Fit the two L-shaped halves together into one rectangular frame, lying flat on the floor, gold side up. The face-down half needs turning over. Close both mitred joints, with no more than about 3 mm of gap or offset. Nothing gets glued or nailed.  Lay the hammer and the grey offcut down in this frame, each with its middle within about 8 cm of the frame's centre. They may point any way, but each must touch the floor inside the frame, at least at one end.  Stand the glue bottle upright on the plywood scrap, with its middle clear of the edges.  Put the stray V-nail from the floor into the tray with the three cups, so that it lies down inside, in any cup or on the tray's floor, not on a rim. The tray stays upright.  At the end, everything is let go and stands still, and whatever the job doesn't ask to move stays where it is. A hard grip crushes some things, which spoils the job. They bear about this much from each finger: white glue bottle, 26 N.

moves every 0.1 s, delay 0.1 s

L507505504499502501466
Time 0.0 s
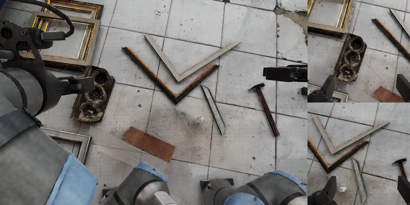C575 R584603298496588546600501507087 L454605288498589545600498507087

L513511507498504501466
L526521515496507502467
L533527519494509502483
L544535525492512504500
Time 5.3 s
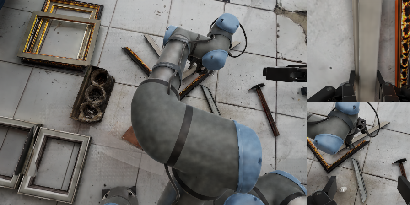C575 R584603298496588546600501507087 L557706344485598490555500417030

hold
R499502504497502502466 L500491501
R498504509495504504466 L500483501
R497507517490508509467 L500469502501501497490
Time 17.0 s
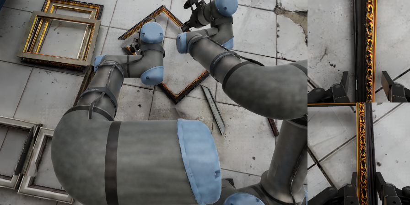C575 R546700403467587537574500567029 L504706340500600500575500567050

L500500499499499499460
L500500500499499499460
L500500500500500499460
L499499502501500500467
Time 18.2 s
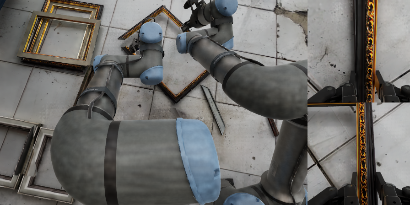C575 R546700403467587537574500567029 L504706341500600500574500567030

L487502514
L492502509
L497501504
hold
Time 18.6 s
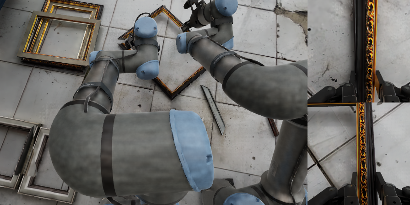C575 R546700403467587537574500567029 L500706345500600500574500567030

hold
L500501500500500500519
L500500500500500500519
L500491500500500500519
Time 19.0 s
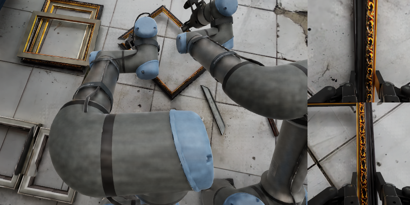C575 R546700403467587537574500567029 L500706345500600500574500567033

L500482500500500500513
L499464501501501501500
L498453501502503502500
L494444502507509504500
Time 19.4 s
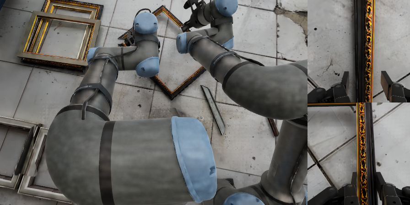C575 R546700403467587537574500567029 L500699345500600500574500567049

L491444501511513506500
L487442502516519508500
L486440501518522510500
L485441502519524510500
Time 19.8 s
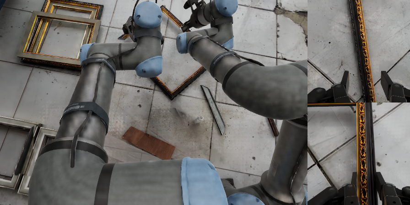C575 R546700403467587537574500567029 L496679346494599515585498553049

L485444501518523510500
L487457501514517508500
L491467500511513506500
L495484500505506503500
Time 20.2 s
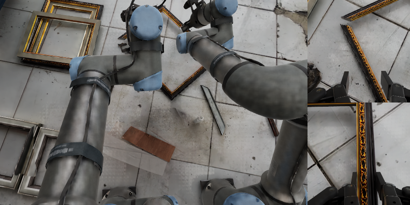C575 R546700403467587537574500567029 L492660346490592537596499528049

L498493500502503501500
hold
hold
hold
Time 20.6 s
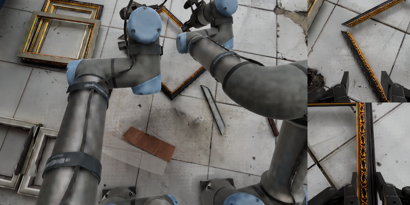C575 R546700403467587537574500567029 L491657346490591540597500525049

R499504498
R498509497
R498513496
R498514496
R499511494
R499509494
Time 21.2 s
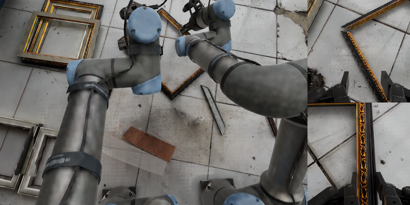C575 R545704402467587537574500567029 L491657346490591541597500525049

R500505494
R499502496
R500501495
R500500495
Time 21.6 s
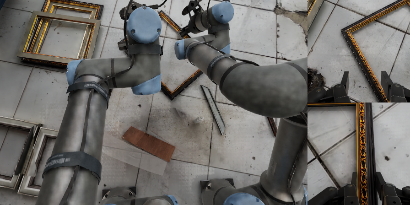C575 R545706400467587537574500567029 L491657346490591541597500525049

R500500496
hold
hold
hold
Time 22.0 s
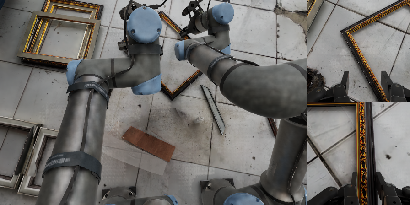C575 R545706400467587537574500567029 L491657346490591541597500525049

R500500499500500499518
R500500499500500499518
R500500499500500499518
R500499500500500500511
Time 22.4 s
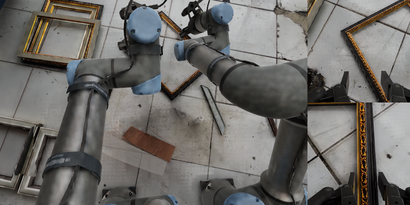C575 R545706399468587537574499567042 L491657346490591541597500525049

hold
hold
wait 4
R500490501 L500500500500500500474
R500480500 L500500500500500500474
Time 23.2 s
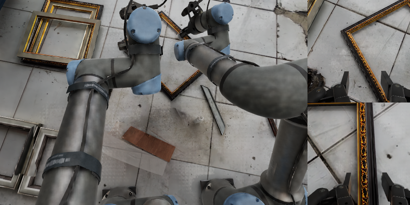C575 R545705399468587537574499567047 L491657346490591541597500525048

R503461497 L500500500500500500475
R506451494500501500500 L500500500500500500491
R524459476497504498500
R540476460494506497500
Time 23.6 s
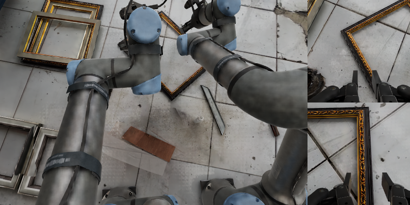C575 R546692398468587537575499566047 L491657346490591541597500525022

R554492446492508496500 L509504499499501500500
R555496446493508497500 L519507499498502500500
R556500445493508496500 L539514498495504500500
R556500445493507496500 L550517498493506500500
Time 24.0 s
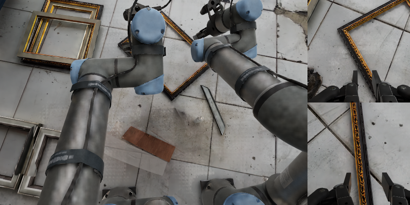C575 R564688380475591532581501559047 L495659346490592539597500523022

R555500445492507496500 L564523497491508499500
R555500445493508497500 L569525496491508499500
R555500445493508496500 L574526496490508499500
R555500444493508496500 L574526496490508500500
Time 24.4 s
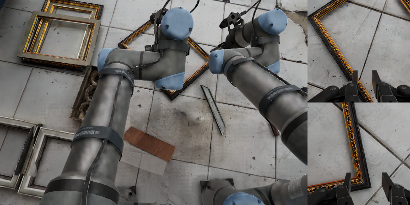C575 R584687360482595526586502551047 L517667345494595530599501514022

R555500445492507496500 L574526496490509500500
R555501445492508497500 L575526496491509499500
R555501445492508496500 L575526496490509499500
R555501444492508496500 L574526496490508499500
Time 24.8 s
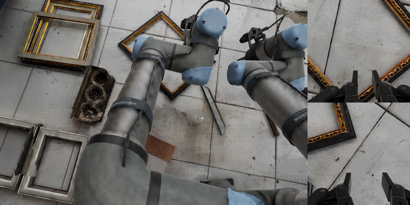C575 R603687340489598518591503542047 L543677343497598518600502504022

R555500444493507496500 L574527495490509500500
R555500444493507496500 L574527495491509499500
R555500444493508496500 L568527496491508499500
R555500445492508496500 L560528496492507499500
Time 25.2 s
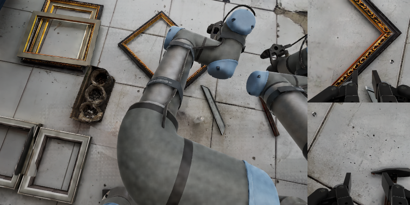C575 R623687320495599510594502533047 L569686342499600507600501493022

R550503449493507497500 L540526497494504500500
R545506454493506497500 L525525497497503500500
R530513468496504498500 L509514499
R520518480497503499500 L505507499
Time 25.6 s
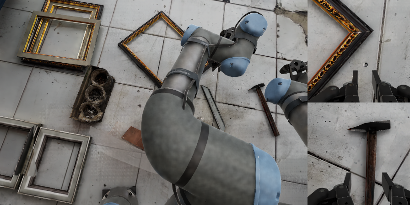C575 R640688303499600502597500525047 L583695341500600500599500488022

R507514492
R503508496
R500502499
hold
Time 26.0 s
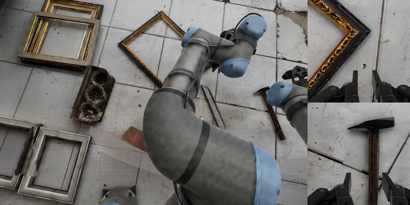C575 R643692299500600500597500523047 L583696341500600500599500487022

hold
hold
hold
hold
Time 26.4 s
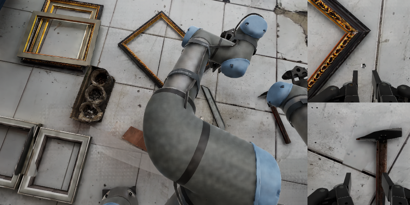C575 R644692299500600500597500523047 L584696340500600500599500487022

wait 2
R507501495 L500507500
R513502490 L500514500500502500500
R525505481500499500500 L500521500
R532507477500498500500 L500523499
R527518481 L500520499
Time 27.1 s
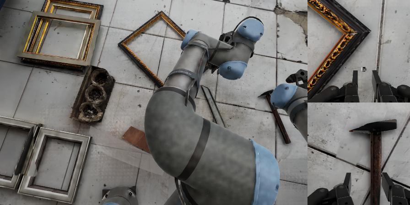C575 R649693295500600500597500524047 L584701341500600500599500485022

R515527490 L500515499
R504532497 L500507500
R502530498 L500503500
R500523499
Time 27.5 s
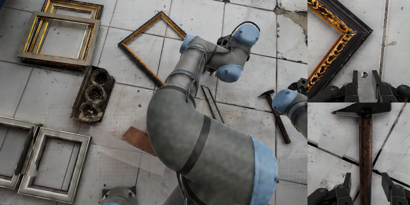C575 R655702291500600500597500525047 L584706340500600500599500485022

R500517500
R500508500
R500503500
hold
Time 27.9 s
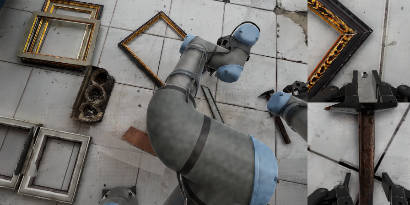C575 R655707291500600500597500525047 L584706340500600500599500485022

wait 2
L500501500
L500502500
L499503500
L499503500
L499503500
L500503500
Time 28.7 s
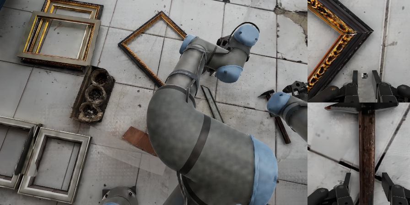C575 R655707291500600500597500525047 L584707340500600500599500485022

L500503500
L499503500
L500500500
hold
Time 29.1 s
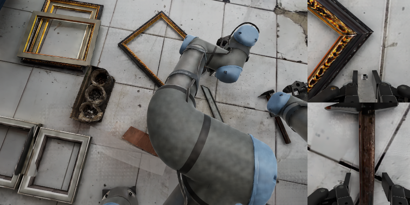C575 R655707291500600500597500525047 L584707341500600500599500485022

L500499500
hold
hold
R500500500500500500460 L500500500500500500478
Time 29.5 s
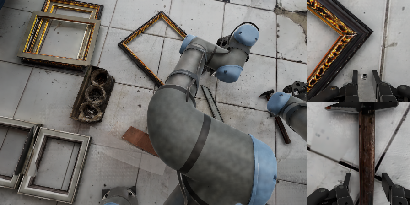C575 R655707291500600500597500525047 L584707340500600500599500485022

R500500500500500500460 L500499500500500500478
R500500500500500500460 L500499500500500500478
R500500500500500500471 L500499500500500500493
R500500500500500500477 L500499500501500500493
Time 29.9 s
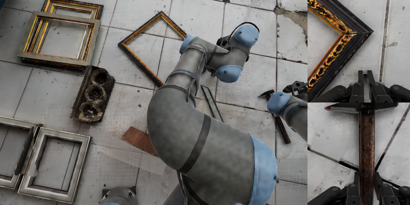C575 R655707291500600500597500525023 L584707340500600500599500485007

R500500500500500500477 L500499500501500500493
R500500500500500500477
hold
hold
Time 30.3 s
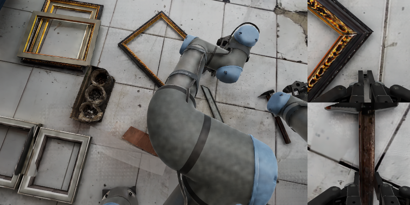C575 R655707291500600500597500525023 L584707340500600501599500485007

R500490500 L500490500
R500481500 L500481500
R496463503 L499462500
R493453505500499499490 L499451500
R474455519500497499490 L485442497
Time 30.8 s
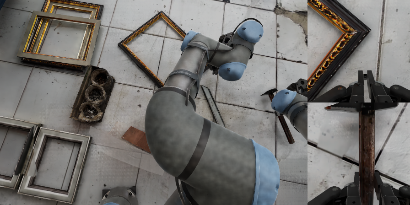C575 R654699291500600500597500525023 L584699340500600500599500485007

R458467530500495500490 L472442495
R442485541500493500490 L448461490
R440493542500493500490 L436481486
R438500543500493500490 L426498483
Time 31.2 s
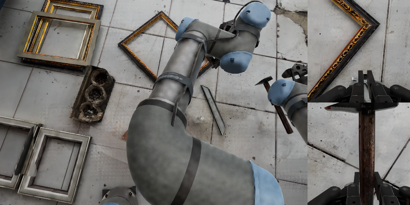C575 R639688302500600500595500531023 L572681338500600501599500485007

R438501543500493500490 L427498484
R438502542500493500490 L426500484
R438501543500493500490 L426500484
R439501542499493500490 L427500484
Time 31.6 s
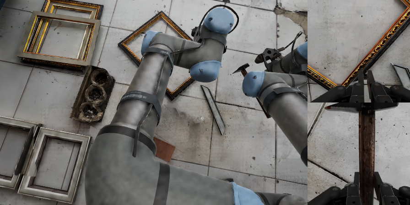C575 R617688318501600500592499539023 L546681332500600501599500485007

R438501543499493500490 L427500484
R438502542499493500490 L427501484
R438502543500493500490 L426501484
R438502542500493500490 L427501484
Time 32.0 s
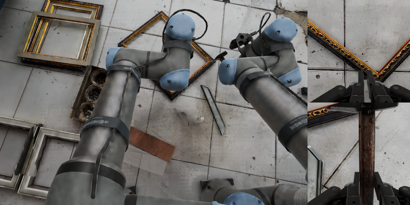C575 R595688334501600500588500547023 L519681326500600501599500485007

R438502542500493500490 L426500484
R439502542500493500490 L427500484
R439502543500493500490 L426500483
R438502542499493500490 L427500483
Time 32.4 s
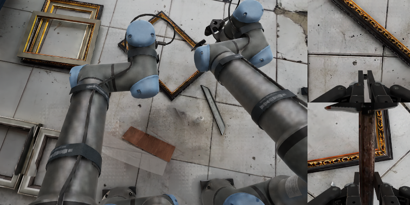C575 R573688349500600500584499555023 L493681320500600501599500485007

R438502542499493500490 L427501483
R438502542499493500490 L427501484
R438502542500493500490 L427501483
R440508541500494500490 L428505484
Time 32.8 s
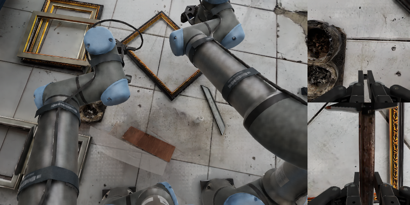C575 R551688365501600500578500562023 L467681315500600501599500485007

R442513539500494500490 L431510484
R458530529499496500490 L449527489
R471542519499497500490 L466542492
R488545507 L487544496
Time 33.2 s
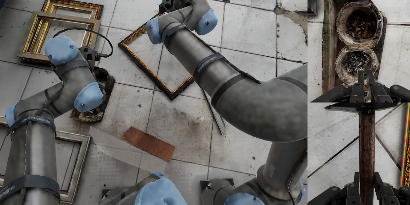C575 R533694378500600500574500567023 L445686310500600501599500485007

R494536503 L494535497
R499524500 L500523499
R500520499 L500519500
R500511500 L500510500
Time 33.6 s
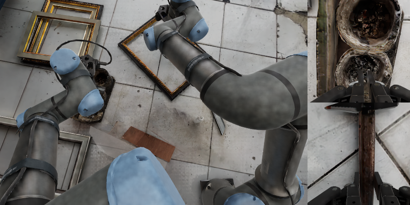C575 R531705379500600500574500567023 L443698309500600501599500485007

R500507499 L500505499
R500503499
R500502499
R500502499
R500502499
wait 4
R500501500500499500518 L500500500499500500515
